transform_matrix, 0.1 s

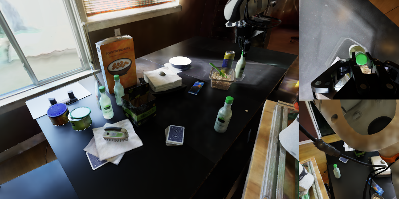R 288 -553 158, -26 -11 -96, -46 89 2, 24. Camera 202 507 517, 48 -64 -59, -81 -58 -4
matrix: -0.847 -0.462 -0.261 0.288 -0.450 0.886 -0.110 -0.553 0.282 0.024 -0.959 0.158; gripper: 0.024

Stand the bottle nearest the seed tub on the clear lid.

matrix: -0.856 -0.463 -0.231 0.298 -0.446 0.887 -0.122 -0.562 0.261 -0.002 -0.965 0.159; gripper: 0.000
